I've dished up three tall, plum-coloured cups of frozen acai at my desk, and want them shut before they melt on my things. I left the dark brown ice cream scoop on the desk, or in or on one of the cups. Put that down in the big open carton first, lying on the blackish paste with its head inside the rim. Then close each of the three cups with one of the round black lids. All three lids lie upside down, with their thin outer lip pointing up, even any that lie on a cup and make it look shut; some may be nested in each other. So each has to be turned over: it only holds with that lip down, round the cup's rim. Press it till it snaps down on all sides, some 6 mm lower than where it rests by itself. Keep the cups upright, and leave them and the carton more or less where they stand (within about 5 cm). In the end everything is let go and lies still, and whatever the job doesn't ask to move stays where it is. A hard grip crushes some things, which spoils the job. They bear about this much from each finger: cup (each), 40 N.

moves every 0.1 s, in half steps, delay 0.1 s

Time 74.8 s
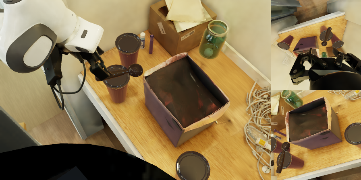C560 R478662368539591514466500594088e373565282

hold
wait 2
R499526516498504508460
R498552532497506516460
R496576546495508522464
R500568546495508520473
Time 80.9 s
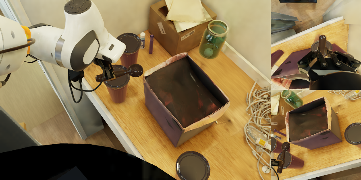C560 R478698383517598505474500597026e412572296

R500500500500500500474
R500500500500500500474
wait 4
R500466500
R500432500
R516396495500506504490
R530368491498510508490
R549358488499514512490
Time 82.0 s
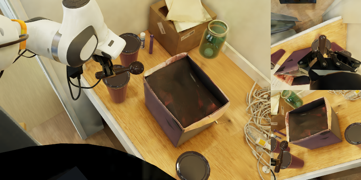C560 R479690382517598504477500597026e409570294

R562360489501516516490
R571394486503516518490
R581428486503514520490
R578458488503512518490
R582484490503510520490
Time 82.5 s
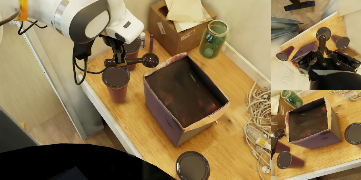C560 R491669377513599502489500599026e405569291

R586498492503510520490
R594506491503510520490
R572506500505506518490
R576508498503506516490
R580508494503508516490
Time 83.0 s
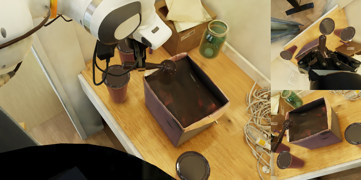C560 R505667371506600501498499600026e415572292

R589508488501510516490
R574508494501508514490
R580514490501508514490
R585516488501508514490
R595518481499510514490
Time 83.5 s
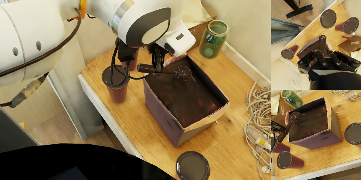C560 R517667367501600501506499600026e425578292

R577516486499506512490
R580532488499506512490
R576542488499506512490
R566540491498506510490
R548552496498502508490
